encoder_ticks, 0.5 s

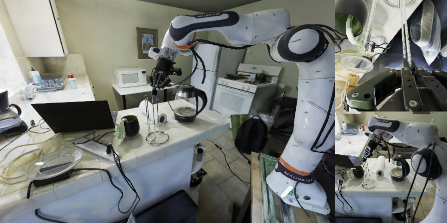R joints -19 15 24 -86 30 102 -89, 638 168 582, -1 58 -81, -100 3 3, 5. Camera 269 674 771, 46 -79 -42, -86 -51 1
1836,2223,2324,1065,2386,3206,1036,5

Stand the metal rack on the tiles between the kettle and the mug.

1828,2220,2331,1059,2379,3231,1043,0
